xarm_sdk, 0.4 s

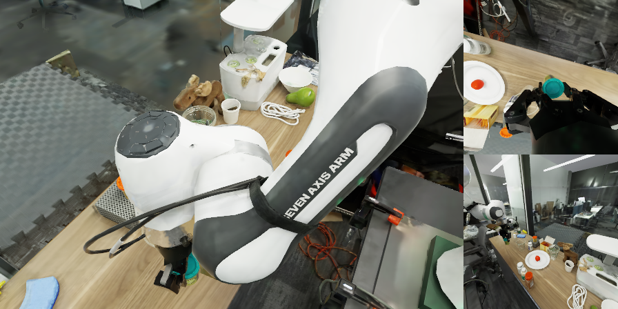R 482 282 154, -2 1 -100, -24 97 1, 51. Camera 295 430 723, 34 -56 -75, -86 -52 0
arm.set_servo_cartesian([481.7, 281.6, 153.7, 179.4, -1.0, -165.8])
arm.set_gripper_position(518)

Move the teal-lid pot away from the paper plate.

arm.set_servo_cartesian([478.0, 295.3, 66.0, 180.0, 0.0, -169.9])
arm.set_gripper_position(104)
